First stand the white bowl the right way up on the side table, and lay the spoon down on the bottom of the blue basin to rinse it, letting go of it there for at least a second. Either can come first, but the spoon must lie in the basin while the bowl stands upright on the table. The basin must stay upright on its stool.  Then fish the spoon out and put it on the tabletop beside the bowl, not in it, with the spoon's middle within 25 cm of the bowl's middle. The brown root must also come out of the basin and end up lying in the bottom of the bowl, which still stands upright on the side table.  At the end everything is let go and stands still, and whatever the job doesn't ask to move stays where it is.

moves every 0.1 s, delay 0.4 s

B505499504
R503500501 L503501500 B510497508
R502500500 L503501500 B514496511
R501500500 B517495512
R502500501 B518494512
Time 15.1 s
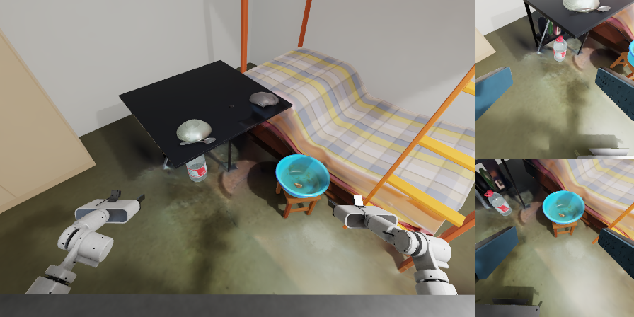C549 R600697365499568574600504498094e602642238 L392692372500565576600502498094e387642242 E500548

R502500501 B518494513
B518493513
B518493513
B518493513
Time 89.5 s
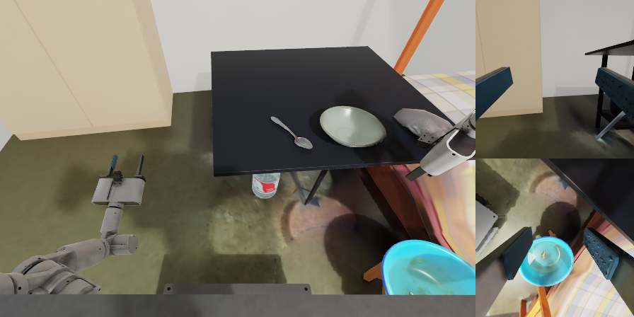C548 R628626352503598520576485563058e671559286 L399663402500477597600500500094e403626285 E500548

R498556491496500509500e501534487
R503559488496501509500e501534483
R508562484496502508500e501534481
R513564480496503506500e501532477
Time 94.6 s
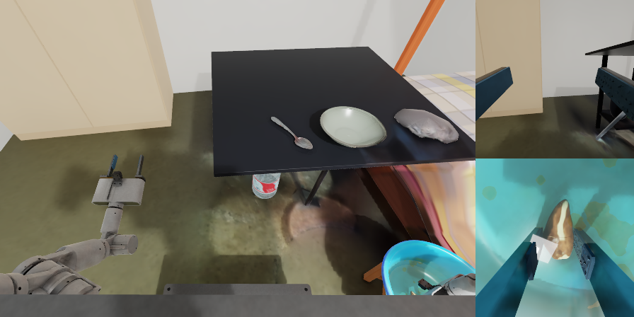C548 R677752294499600500591501542033e653620255 L399663402500476597600500500094e403626285 E500548

R502487498
R501487497
R501487497500499500490
R501488498500498501490
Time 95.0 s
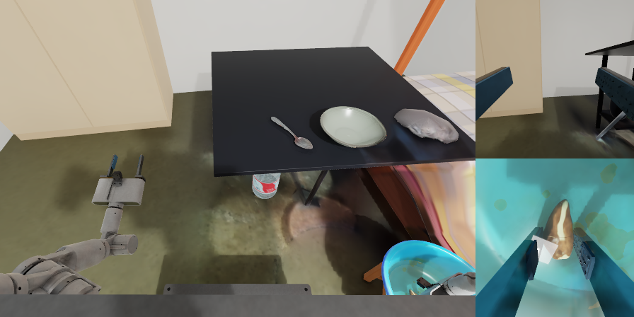C548 R676749295499600500591501542033e655619253 L399663402500476597600500500094e403626285 E500548

R501488497
R500487497501499501490
R500487496501498502490
R500488495501497502490
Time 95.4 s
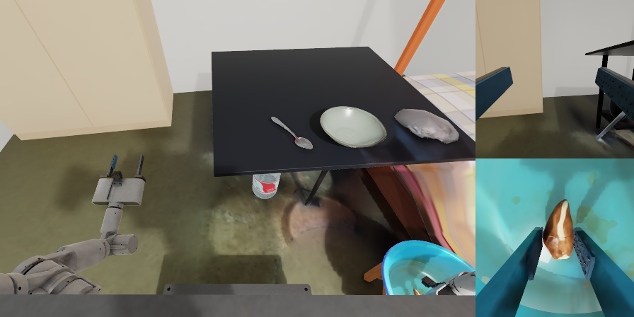C548 R676744295498600500590501543033e661615248 L399663402500476597600500500094e403626285 E500548

R500488496501497502490
R501487496
R501487496501498502490
R500488496501497502490
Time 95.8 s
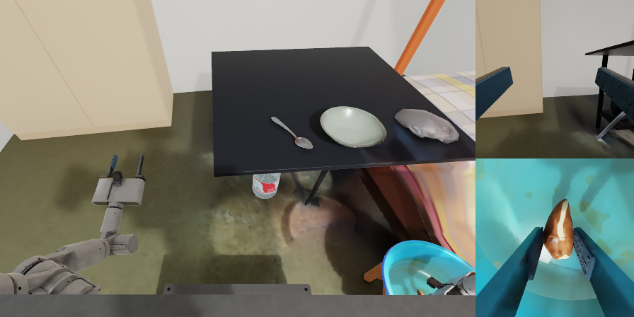C548 R675738292496600501589503546033e666611244 L399663402500476597600500500094e403626285 E500548

R501488496500498502490
R500488496500498502490
R501493498
R501499499
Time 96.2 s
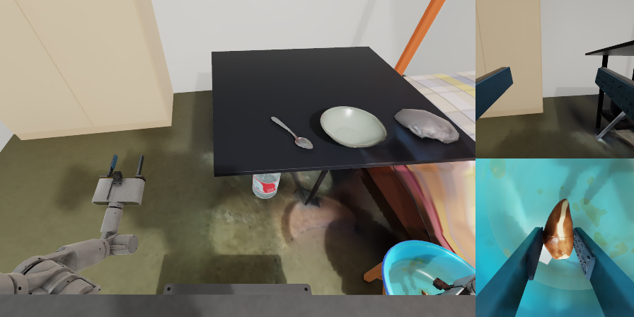C548 R675733291493600502587505549033e670606241 L399663402500476597600500500094e403626285 E500548

hold
hold
R499499503e500500501
R493495512501500501490e500499504
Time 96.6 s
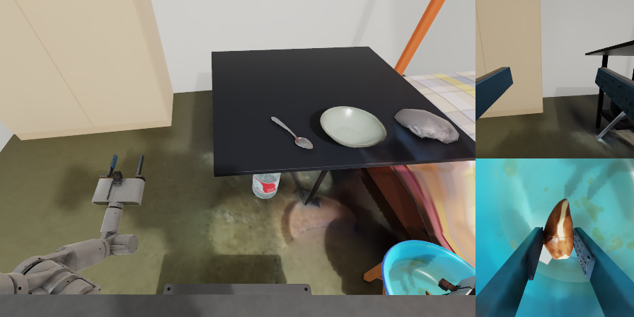C548 R676729290491600502586507550033e673603239 L399663402500476597600500500094e403626285 E500548

R486490523502500503490e500499510
R480484534503499504490e500498515
R474477542503499504490e500496520
R470470549503499505490e500494525
R467463554503498505490e500492528
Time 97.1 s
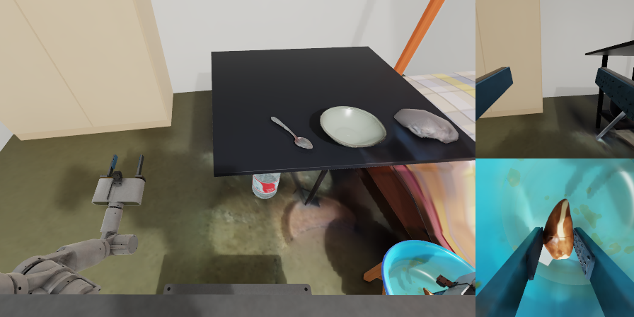C548 R672727295489599503586508550033e673602242 L399663402500476597600500500094e403626285 E500548

R466456555503497504490e500489530
R467449555503496504490e501486531
R468443552503497503490e501482531
R471439548504497501490e501478529
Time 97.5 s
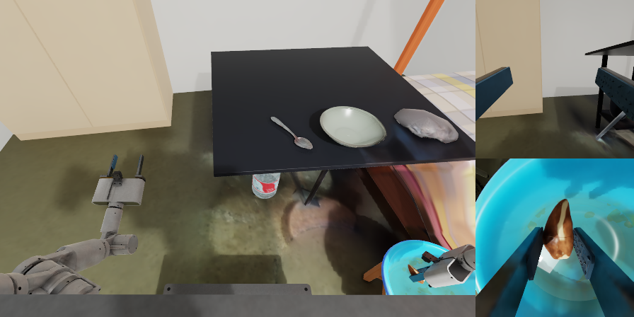C548 R659715315481598507585512552033e673599252 L399663402500476597600500500094e403626285 E500548

R474435543504496500490e501475528
R479432538503497499490e501472527
R484431531503497497490e501470525
R488430527504497495490e501468521
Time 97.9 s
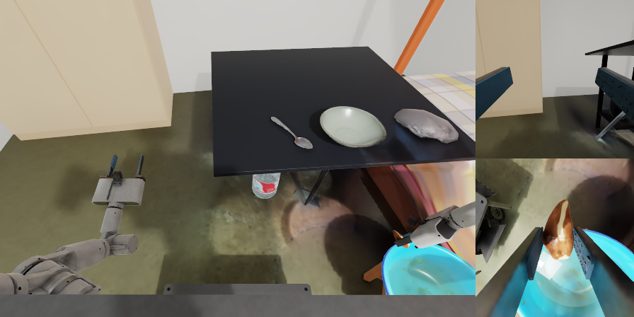C548 R645691337477597510581514556033e673592264 L399663402500477597600500500094e403626285 E500548

R494434520503499494490e501467518
R498436514503500494490e501467514
R501440509504500493490e501469510
R504445506504501493490e501470507
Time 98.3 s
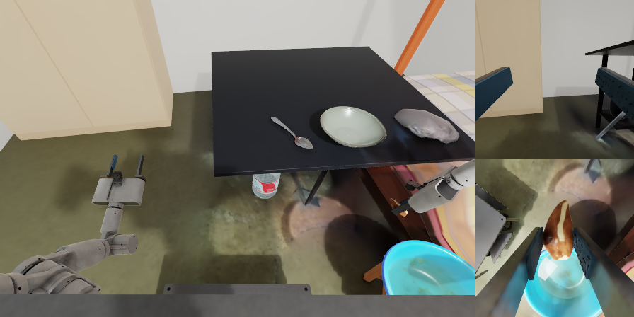C548 R637661350481597513579508560033e674579275 L399663402500477597600500500094e403626285 E500548

R506449504504502493490e501472505
R507456501503502493490e500475503
R507463500503502494490e500479501
R506471499503502495490e501484499
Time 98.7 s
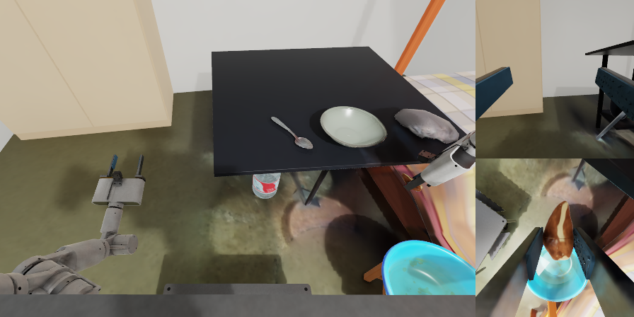C548 R638636354491598517580497560033e674566280 L399663402500477597600500500094e403626285 E500548

R504479499502502497490e501488499
R503488500e500493499
R501495500e500498500
hold
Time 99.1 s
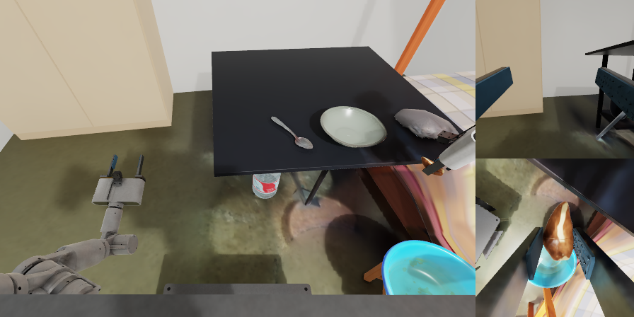C548 R641620353501598521582487556033e675557280 L399663402500477597600500500094e403626285 E500548

hold
hold
hold
R497499509501500499490e497501506
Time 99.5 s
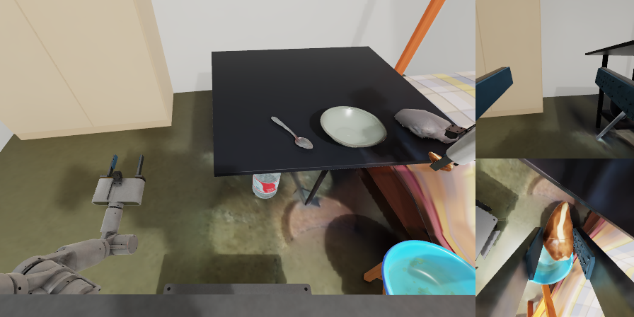C548 R642617353502598522582486555033e674555281 L399663402500477597600500500094e403626285 E500548

R489495531504501500490e487503520
R478490556508501501490e475505535
R465488571509501501490e462506547
R453489576509502502490e450507553
R445494570507502502490e443508550
R441500557504501502490e439507543
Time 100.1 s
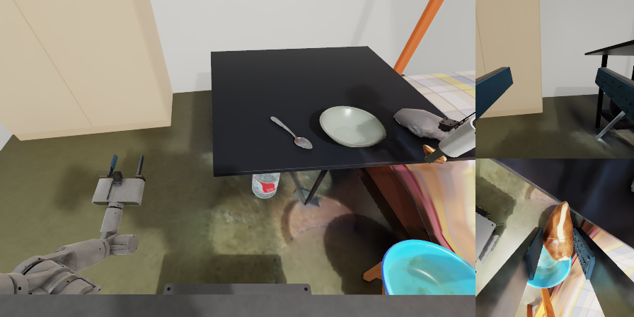C548 R638614366503596528583482553033e668556289 L399663402500477597600500500094e403626285 E500548

R443505542502501502490e443506533
R454507527e454504522
R471506514e472502512
R488503505e490501504
